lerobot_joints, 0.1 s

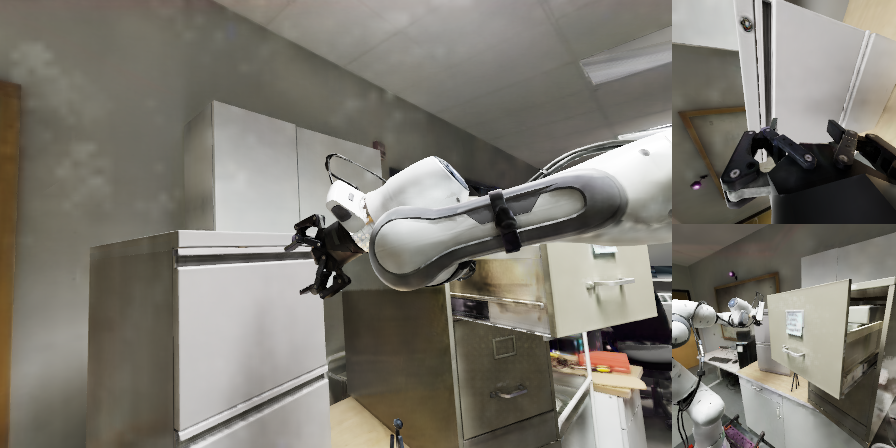R joints -2 -25 16 -126 9 169 -93, 599 157 596, 90 18 -39, -39 -8 -92, 82. Camera 70 536 620, 73 -68 10, -68 -73 -5
{"j1.pos": -1.9, "j2.pos": -25.2, "j3.pos": 15.7, "j4.pos": -126.2, "j5.pos": 9.3, "j6.pos": 168.8, "j7.pos": -93.4, "grip.pos": 100}

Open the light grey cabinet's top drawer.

{"j1.pos": -6.2, "j2.pos": -18.6, "j3.pos": 18.5, "j4.pos": -121.2, "j5.pos": 6.3, "j6.pos": 170.7, "j7.pos": -90.8, "grip.pos": 100}
